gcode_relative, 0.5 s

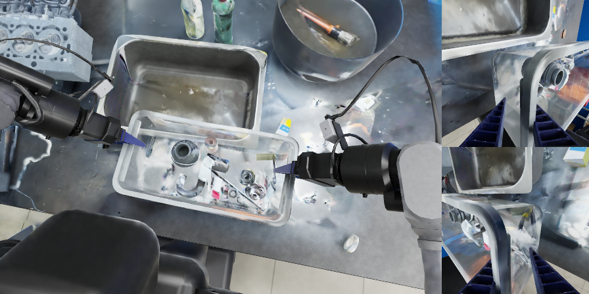R 295 -287 263, 6 64 -76, 2 -77 -64, 41. L 303 67 263, 4 -64 -77, -5 -77 64, 36. Camera 182 -169 874, 24 6 -97, 17 -98 -2

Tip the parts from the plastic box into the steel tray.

T1 G91 G1 X23.6 Y17.2 Z1.0 A0.0 B-1.6 C0.9 S0.0
T2 G91 G1 X18.8 Y17.2 Z1.2 A-0.1 B-1.8 C0.6 S0.0
